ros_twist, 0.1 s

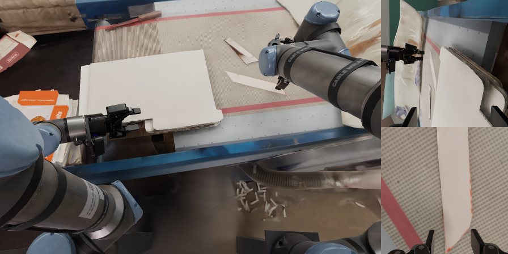R 609 -320 54, 2 1 -100, 94 -34 2, 47. L 407 196 99, 37 -87 -33, -21 27 -94, 88. Camera 73 -6 760, 42 4 -90, 4 -100 -2

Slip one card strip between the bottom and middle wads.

right_twist: {linear: {x: 0.010, y: 0.002, z: -0.011}, angular: {x: -0.02, y: 0.01, z: 0.06}}
right_gripper: {position: 0.047}
left_twist: {linear: {x: 0.002, y: -0.007, z: -0.011}, angular: {x: 0.04, y: -0.05, z: -0.06}}
left_gripper: {position: 0.088}
